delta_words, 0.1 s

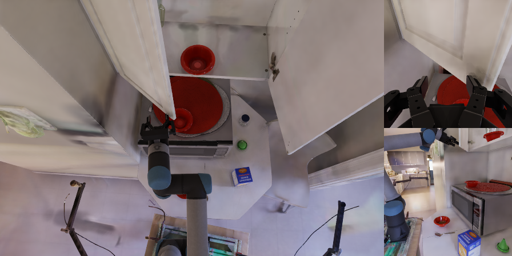R -139 885 388, -11 34 93, 99 0 12, 60. Camera 1596, 0 93 36, 100 0 0

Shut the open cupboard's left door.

R right 11 up 1 away 11 ccw 1 open 1
